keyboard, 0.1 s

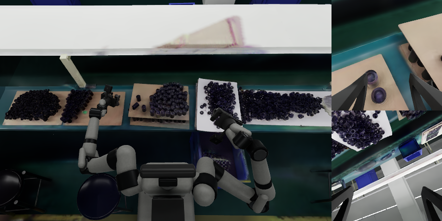R 274 775 397, 1 61 79, -86 -40 32, 89. L -332 1064 694, 34 51 79, 92 0 -40, 53. Camera 1197, 1 88 48, 100 -1 0

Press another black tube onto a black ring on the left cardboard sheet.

R> x1 L> d22 r5 s9 i1 e3
